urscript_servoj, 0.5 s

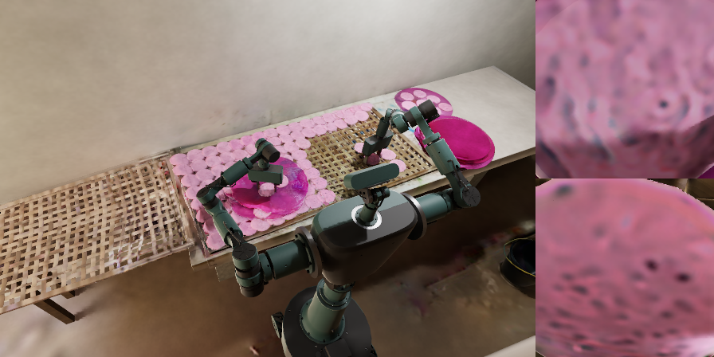R joints 29 100 50 77 46 61 -52, 468 -426 29, 0 1 -100, 17 -98 -1, 79. L joints -158 -84 160 -88 -69 101 -42, 446 159 63, -1 -8 -100, -55 -83 7, 70. Camera -396 481 1182, 61 -23 -76, -36 -93 0
servoj([0.5130, 1.7459, 0.8728, 1.3519, 0.8111, 1.0590, -0.9109]) # right
rq_move(21) # right
servoj([-2.7565, -1.4663, 2.7982, -1.5382, -1.1966, 1.7611, -0.7308]) # left
rq_move(46) # left

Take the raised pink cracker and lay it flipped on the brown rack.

servoj([0.5124, 1.7459, 0.8728, 1.3507, 0.8107, 1.0602, -0.9109]) # right
rq_move(19) # right
rq_move(67) # left
